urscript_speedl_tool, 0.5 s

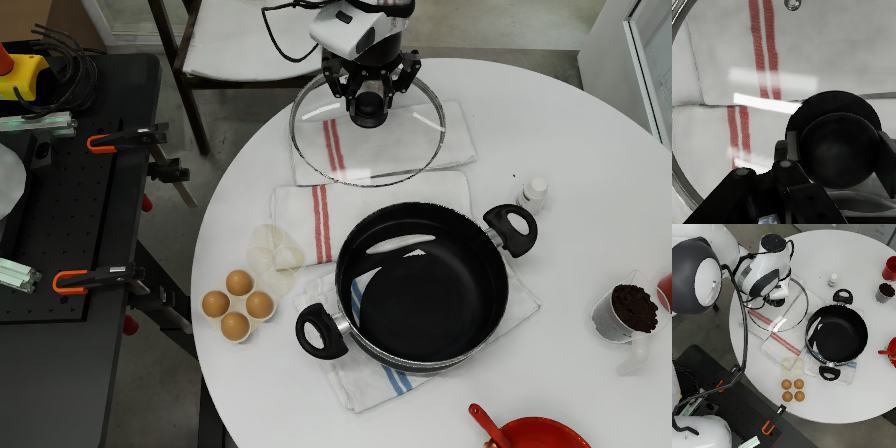R 35 587 505, -1 100 1, 100 1 8, 46. Camera 765, -2 89 46, 100 2 0

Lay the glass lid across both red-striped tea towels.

speedl(in_tool([0.003, -0.002, 0.135, -0.01, 0.00, 0.02]), a=5)
rq_move(238)
